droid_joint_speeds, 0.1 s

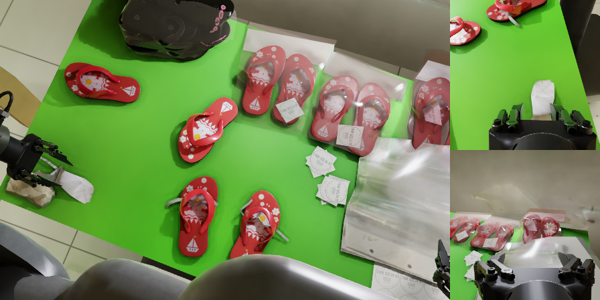R joints 45 -63 -107 138 41 -19 -18, 300 -332 231, 80 22 -56, 26 -97 -1, 89. L joints 105 17 -3 -97 -13 -29 12, 189 414 45, 3 -49 -87, -99 11 -10, 47. Camera 101 22 1100, 23 9 -97, 35 -94 0

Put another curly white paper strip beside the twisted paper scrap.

[0.00, 0.00, 0.00, 0.00, 0.00, 0.00, 0.00, 0.00, 0.08, -0.02, -0.60, -0.77, -1.15, 1.43, 0.40, 0.58]
